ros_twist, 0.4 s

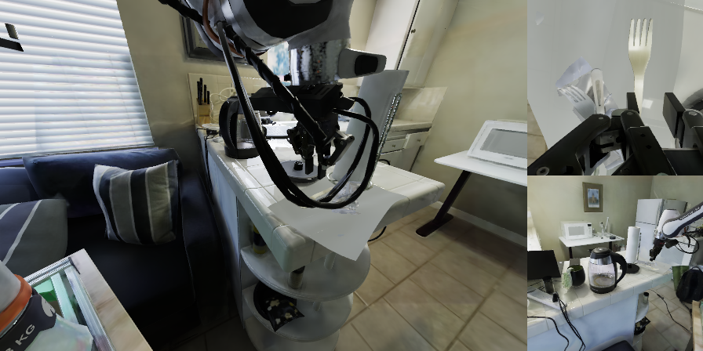R 457 -219 84, 20 -7 -98, 28 96 -1, 28. Camera 117 -315 227, 75 51 -43, 57 -82 3

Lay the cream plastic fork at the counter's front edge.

twist: {linear: {x: 0.001, y: 0.001, z: 0.000}, angular: {x: 0.00, y: 0.00, z: 0.00}}
gripper: {position: 0.028}
